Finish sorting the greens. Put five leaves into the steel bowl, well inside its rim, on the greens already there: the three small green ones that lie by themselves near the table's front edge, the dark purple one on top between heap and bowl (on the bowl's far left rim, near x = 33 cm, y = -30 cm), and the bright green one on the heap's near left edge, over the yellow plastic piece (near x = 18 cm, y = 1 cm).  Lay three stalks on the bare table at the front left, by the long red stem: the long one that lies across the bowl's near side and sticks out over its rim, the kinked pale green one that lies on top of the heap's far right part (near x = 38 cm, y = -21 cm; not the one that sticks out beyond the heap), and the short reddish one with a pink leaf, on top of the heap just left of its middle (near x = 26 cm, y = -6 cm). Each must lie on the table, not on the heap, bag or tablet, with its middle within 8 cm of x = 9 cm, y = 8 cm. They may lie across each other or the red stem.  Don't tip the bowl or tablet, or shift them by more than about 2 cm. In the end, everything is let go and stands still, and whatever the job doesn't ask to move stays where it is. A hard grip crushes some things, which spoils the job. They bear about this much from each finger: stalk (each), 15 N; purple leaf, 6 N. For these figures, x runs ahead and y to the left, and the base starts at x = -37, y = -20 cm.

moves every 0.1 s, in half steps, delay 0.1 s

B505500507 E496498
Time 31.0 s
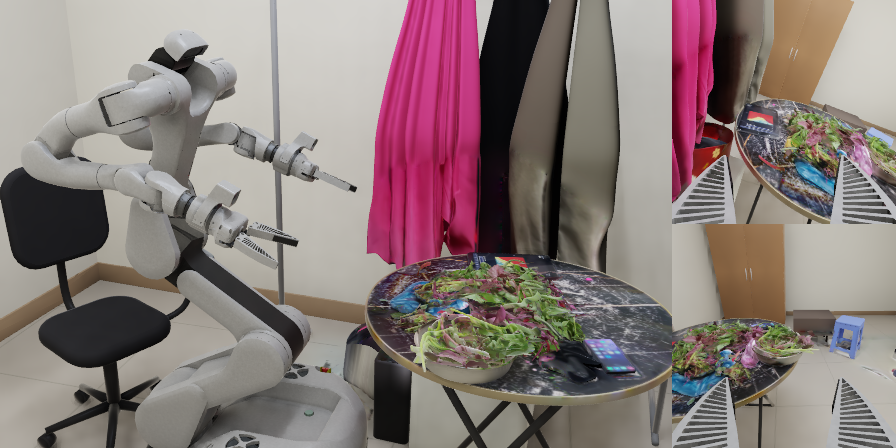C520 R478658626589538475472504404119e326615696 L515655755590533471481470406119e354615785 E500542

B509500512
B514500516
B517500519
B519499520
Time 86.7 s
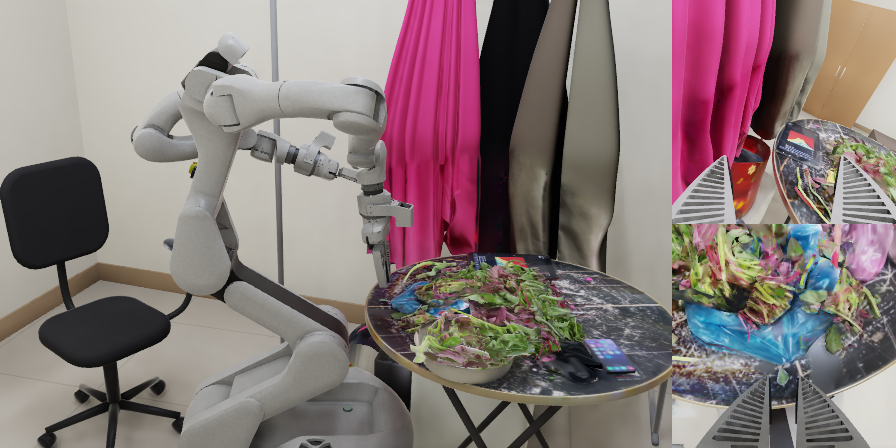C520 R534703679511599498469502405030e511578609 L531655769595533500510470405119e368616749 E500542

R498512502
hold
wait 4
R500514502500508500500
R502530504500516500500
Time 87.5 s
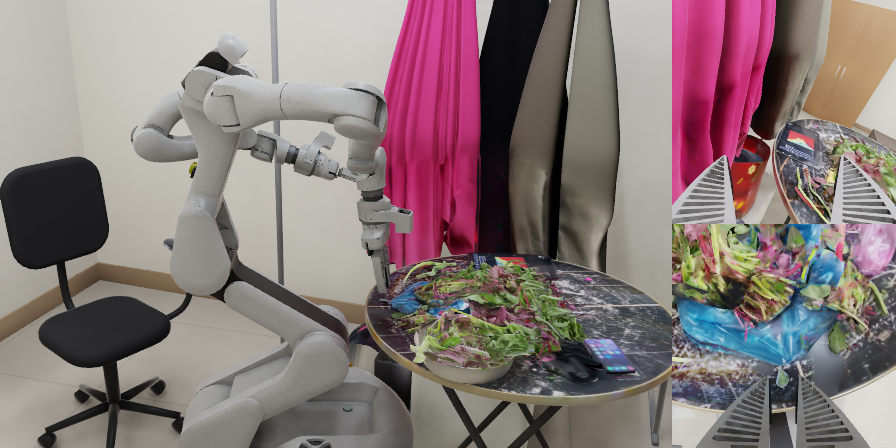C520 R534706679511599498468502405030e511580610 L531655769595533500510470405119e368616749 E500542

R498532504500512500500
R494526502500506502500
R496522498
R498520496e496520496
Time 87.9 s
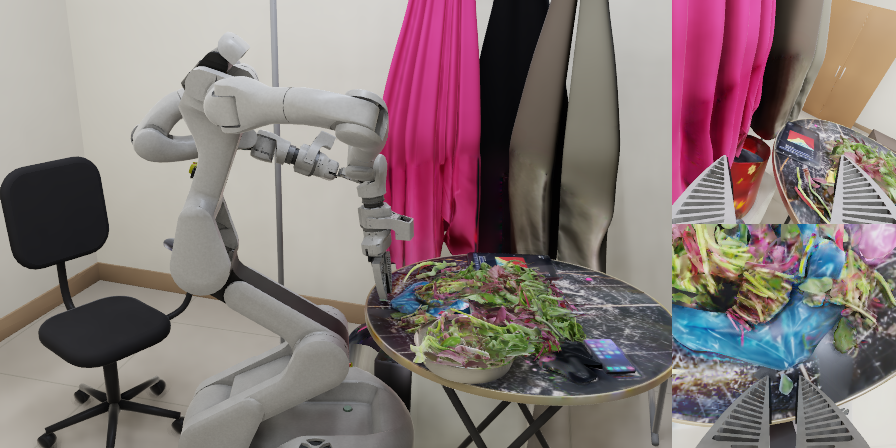C520 R534710680512599498463502407030e512584611 L531655769595533500510470405119e368616749 E500542

R496514496e496518496
R496510498
R496504500
R498502500
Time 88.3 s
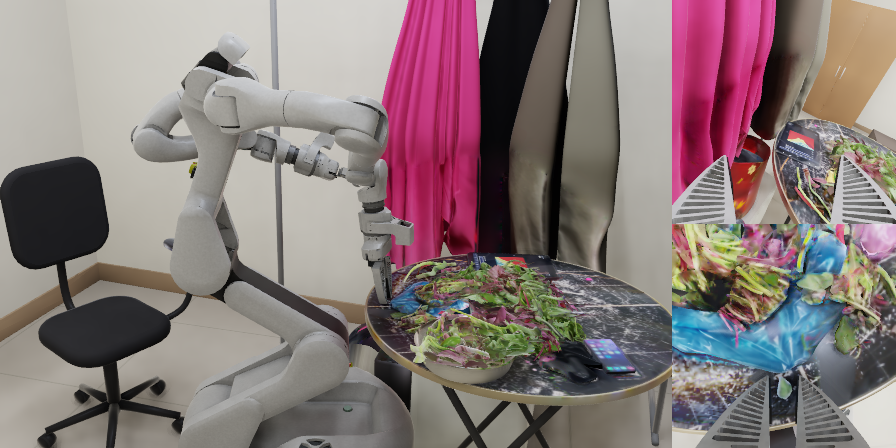C520 R534714679511599497462502408030e511587611 L531655769595533500510470405119e368616749 E500542

R498500500500500500482
R498500502500500500482
R498500500500500500491
hold
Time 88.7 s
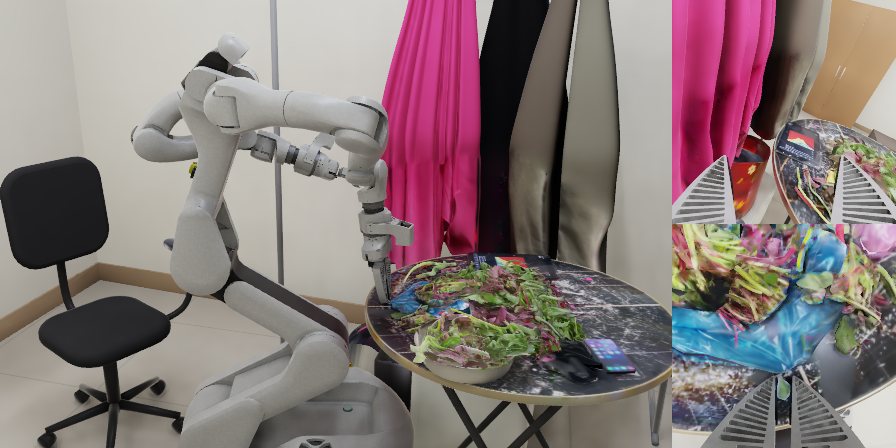C520 R534714679511599497462502408015e511587611 L531655769595533500510470405119e368616749 E500542

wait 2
R500488500500500500507
R500478500
R502456500
R500444498
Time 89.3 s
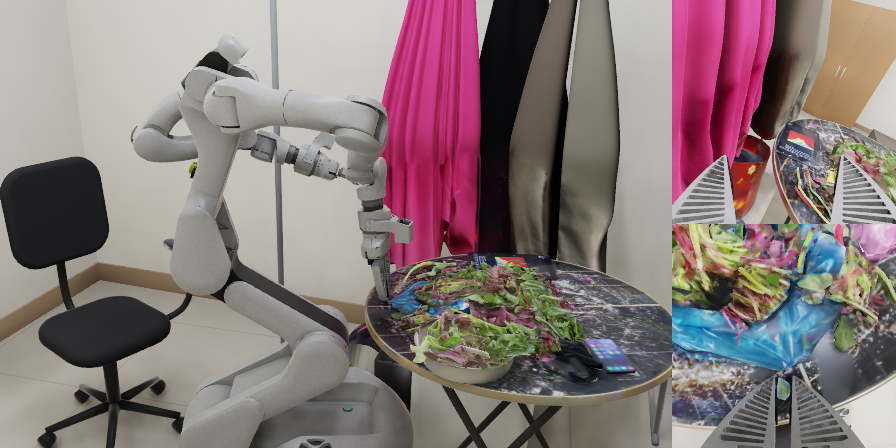C520 R534711679511599497462502407015e511586611 L531655769595533500510470405119e368616749 E500542

R502440500
R502444498
R500466498
R498488498
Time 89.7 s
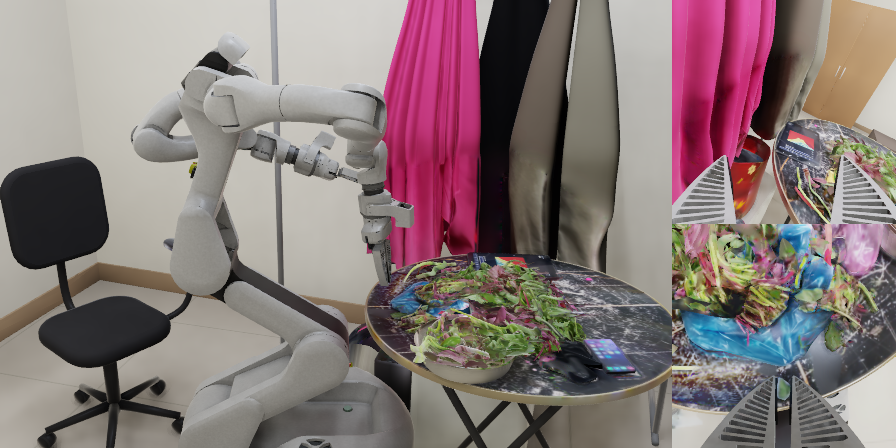C520 R534701679512599497462502408015e511581609 L531655769595533500510470405119e368616749 E500542

R496498500
R496498500
R496498498
R496498498
hold
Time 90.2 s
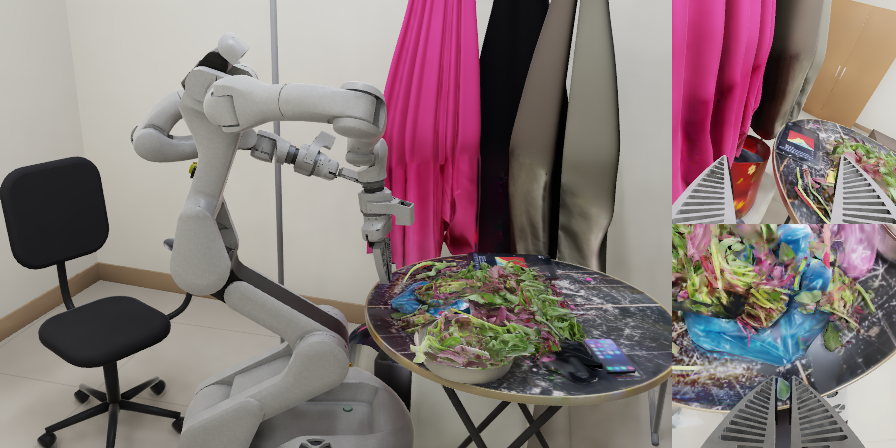C520 R534700679512599497462502408015e511580609 L531655769595533500510470405119e368616749 E500542

hold
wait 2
R502470496
R504442492
R530430458
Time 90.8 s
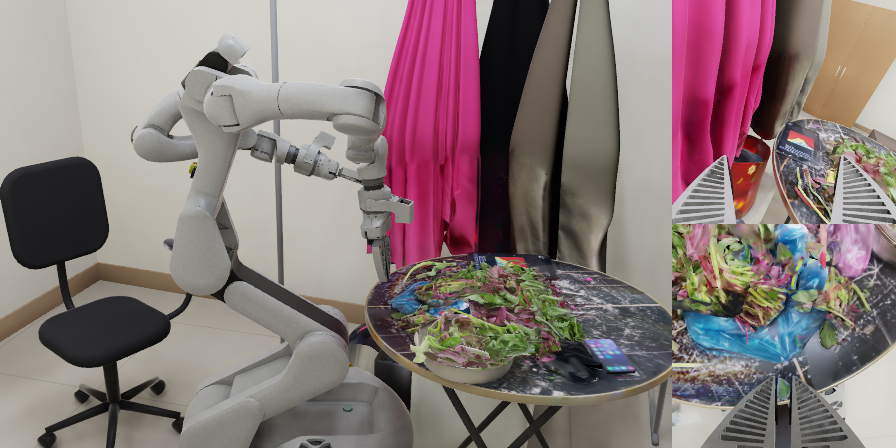C520 R533697679511599497462502408015e510577607 L531655769595533500510470405119e368616749 E500542

R548434422500498498500
R560460392498498498500
R570482384
R574494380498498494500
